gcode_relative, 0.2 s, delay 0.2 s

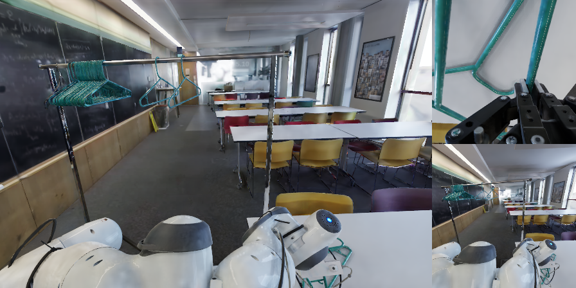R 630 -309 88, 34 34 -87, -72 69 -1, 9. Camera -49 -525 772, 71 64 -31, 66 -75 -3

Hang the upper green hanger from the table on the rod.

G91 G1 X-0.2 Y-0.3 Z0.5 A0.0 B0.0 C0.0 S0.0
